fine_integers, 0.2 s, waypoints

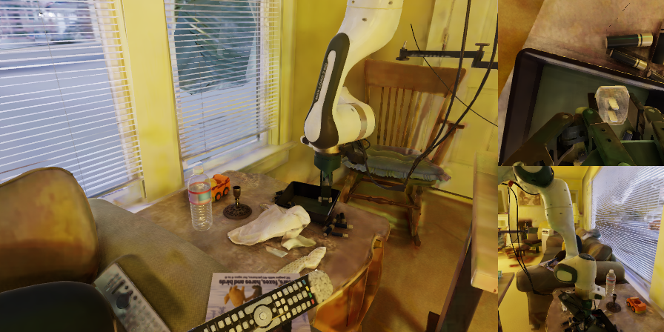R 488 -39 55, -2 -2 -100, -39 92 -1, 34. Camera 203 788 544, 52 -75 -40, -83 -56 -1
48836,-3929,5516,6198,-30562,231,3367

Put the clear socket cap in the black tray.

50066,-3548,3307,6083,-30791,-73,3
